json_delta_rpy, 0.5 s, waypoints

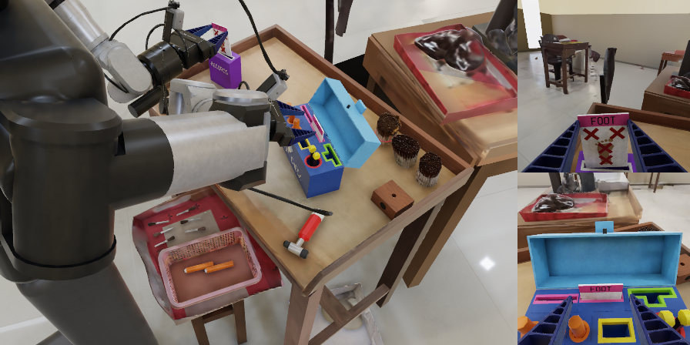R 504 -47 128, 88 -33 -34, -35 -94 0, 64. L 517 307 171, 98 18 3, 17 -98 10, 55. Camera -23 -537 853, 39 48 -79, 78 -63 0

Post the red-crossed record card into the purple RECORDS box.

{"right": {"position": {"x": 0.2, "y": 0.1, "z": 0.0}, "rotation": {"roll": 0.0, "pitch": -0.1, "yaw": 0.0}, "grip": 0.62}, "left": {"position": {"x": -0.2, "y": -1.2, "z": -7.9}, "rotation": {"roll": 0.4, "pitch": 0.2, "yaw": -0.2}, "grip": 0.14}}
